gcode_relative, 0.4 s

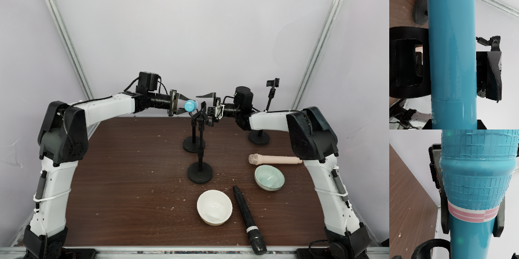R 486 -11 229, 11 99 1, 45 -6 89, 92. L 465 18 255, 13 -96 -23, 44 -16 88, 35. Camera -172 6 645, 78 0 -63, 0 -100 0

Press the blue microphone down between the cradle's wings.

T1 G91 G1 X1.4 Y5.6 Z-0.3 A0.0 B0.0 C-0.1 S83.9
T2 G91 G1 X-0.5 Y-0.8 Z0.3 A0.0 B0.0 C0.0 S0.0
